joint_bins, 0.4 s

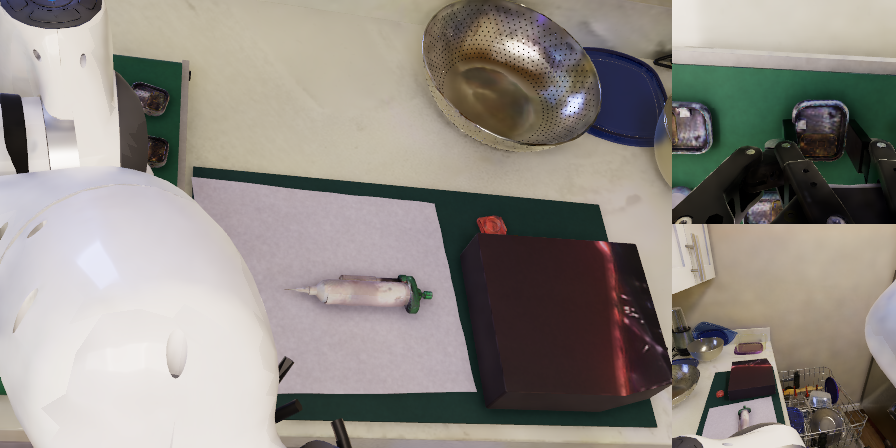R joints 70 17 22 -115 -10 131 101, 596 5 65, -1 1 -100, 100 -5 -1, 39. Camera 145 -9 859, 49 -30 -82, -16 -96 25

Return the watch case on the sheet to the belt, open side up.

128 128 128 127 126 130 129 0
